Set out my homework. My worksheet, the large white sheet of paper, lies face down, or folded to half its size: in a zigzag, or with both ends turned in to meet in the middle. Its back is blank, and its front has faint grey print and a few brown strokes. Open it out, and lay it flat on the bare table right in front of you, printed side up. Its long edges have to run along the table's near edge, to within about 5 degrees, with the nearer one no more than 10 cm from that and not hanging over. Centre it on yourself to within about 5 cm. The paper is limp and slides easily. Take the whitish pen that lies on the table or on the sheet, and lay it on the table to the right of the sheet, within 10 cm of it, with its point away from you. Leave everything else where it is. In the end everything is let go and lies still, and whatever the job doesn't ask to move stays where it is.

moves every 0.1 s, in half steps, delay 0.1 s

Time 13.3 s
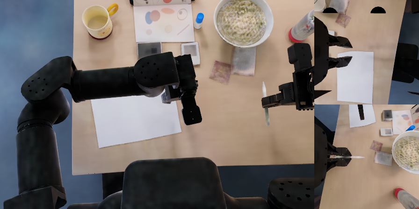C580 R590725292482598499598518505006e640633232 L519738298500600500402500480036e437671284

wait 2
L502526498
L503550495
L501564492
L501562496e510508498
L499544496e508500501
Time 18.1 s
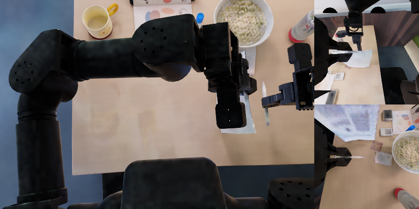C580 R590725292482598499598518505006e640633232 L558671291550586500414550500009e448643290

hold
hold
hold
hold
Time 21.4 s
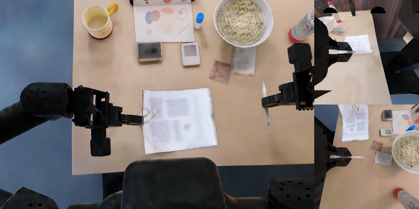C580 R590725292482598499598518505006e640633232 L484734278556583500417556501009e382665243

L407564492497498507492
L422560495497498507492
L446546493
L462532494
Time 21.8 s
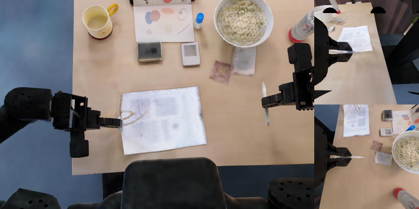C580 R590725292482598499598518505006e640633232 L468746277553585500415553500009e379662235

L477520496500500502492
L483516497
L493508497
L497504496
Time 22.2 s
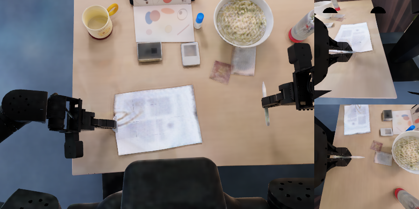C580 R590725292482598499598518505006e640633232 L465748276552585500415552500009e378661233

hold
hold
hold
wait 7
R481506497 L498500502500502502492
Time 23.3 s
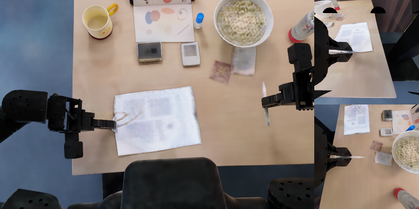C580 R590725292482598499598518505006e640634233 L465749276552585500415552500009e378662233

R462514492 L499500506500504502492
R430524484 L502500510500506500492
R413530478 L500500512500506500492
R394536474 L500500512500506500492
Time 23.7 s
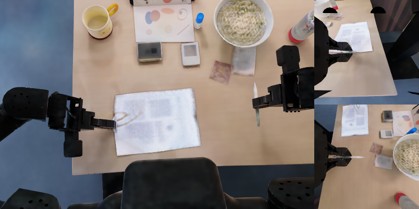C580 R579729291483599500598517505006e639640236 L465749277551586498414551503009e379663235

R388538473 L500500512
R383542469 L500500510502504500492
R383544471 L500498510
R408556475 L501498508
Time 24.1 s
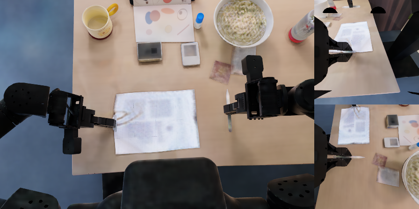C580 R557738287484599500599516504006e636656242 L464749278551586496414551506009e379664237

R436566481e466588512 L501498506
R471562487e478560500 L501498504
R488550492 L501498504
R499532496 L501498504
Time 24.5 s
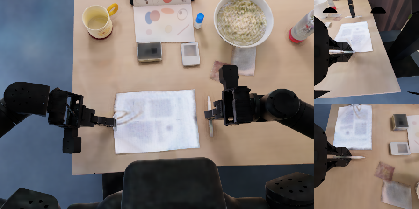C580 R549749285482598500598518505006e631669245 L464749278551586497414551506009e380664237

R499522496
R499512496
R499506496
hold
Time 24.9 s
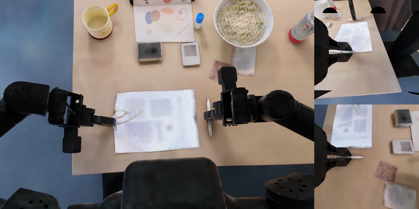C580 R549752285482598499598518505006e630670245 L464749279551586497414551506009e380664237

hold
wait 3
R500500500500500500527 L500500500500502500524
R500498500500500500527 L500500500500502500524
R500496500500500500522 L500494500500500500520
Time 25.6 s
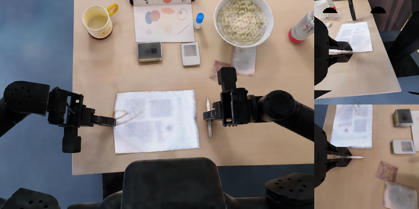C580 R549752284482598499598518505023e630670245 L464749279551586496415552506024e380663237

R500494500500500500509 L500488500500500500508
R504472501 L486472500
R509452505 L473460499
R534428519502500500518 L450442505500500502516
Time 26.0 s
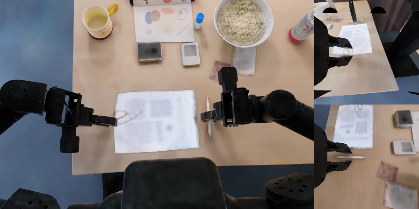C580 R550747283482598498598518505031e632666245 L462744278552585496415552506031e378661236

R555416525502500500518 L437428509500500500516
R569416535506502497532 L426428519502498502531
R569422533504502497524 L428434518502498502524
R553442527502500500523 L444452516502500502524
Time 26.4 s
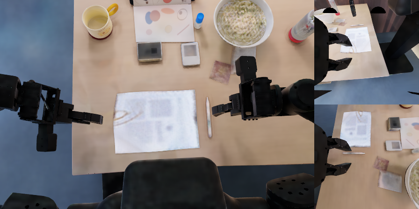C580 R561732287482598498598518505061e636654242 L450729280552585496415552506061e376654231

R541458523504502499514 L460466513502500502514
R520478513502502500508 L481482505500500500508
R509490507 L490496504
L496502501
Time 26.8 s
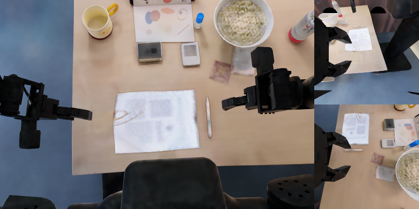C580 R567727290482598499598518505074e638647240 L445725281552585496415552506074e375652230

hold
hold
hold
hold
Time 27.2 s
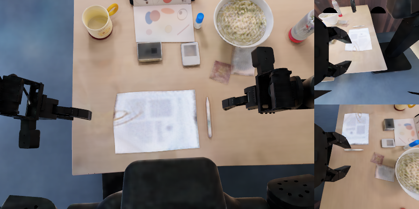C580 R567726290482598499598518505074e638647240 L444725281552585496415552506074e375652230

hold
hold
hold
hold
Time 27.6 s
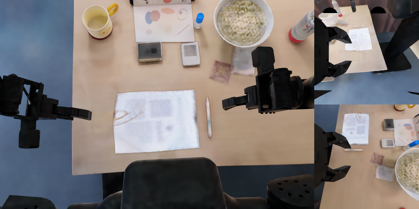C580 R567726290482598499598518505074e638647240 L444725281552586496415552506074e375652230

hold
hold
hold
hold
